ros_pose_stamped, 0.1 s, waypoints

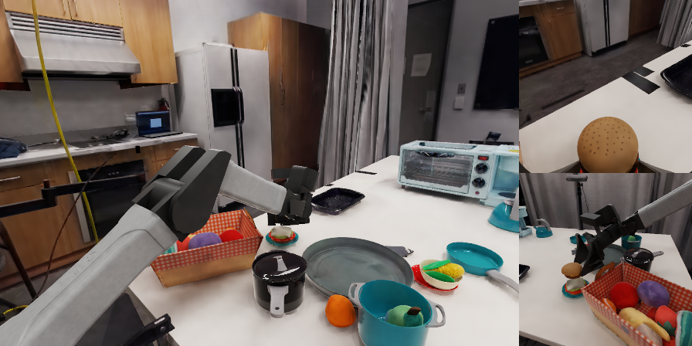R 622 220 78, 48 82 -32, 86 -51 -3, 60. Camera 120 -319 423, 59 76 -26, 78 -62 -4
pose: {position: {x: 0.6221, y: 0.2198, z: 0.0781}, orientation: {x: -0.712, y: -0.393, z: -0.500, w: 0.297}}
gripper: {position: 0.0602}

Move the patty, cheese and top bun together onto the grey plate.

pose: {position: {x: 0.6225, y: 0.2069, z: 0.1035}, orientation: {x: -0.708, y: -0.396, z: -0.503, w: 0.299}}
gripper: {position: 0.0526}
